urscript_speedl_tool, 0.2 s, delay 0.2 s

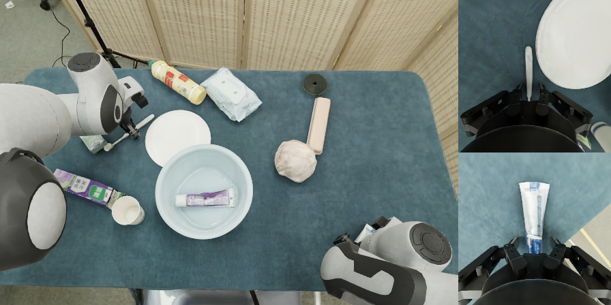R 328 825 16, -2 100 -7, 67 -4 -74, 72. L -310 832 403, 0 100 -2, 68 -2 -74, 34. Camera 851, 0 93 37, 100 0 0

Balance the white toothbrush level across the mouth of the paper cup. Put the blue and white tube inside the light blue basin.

speedl(in_tool([0.000, 0.000, 0.000, 0.02, -0.03, 0.04]), a=5) # right
rq_move(158) # right
speedl(in_tool([-0.016, 0.008, -0.023, -0.02, 0.02, 0.00]), a=5) # left
rq_move(255) # left
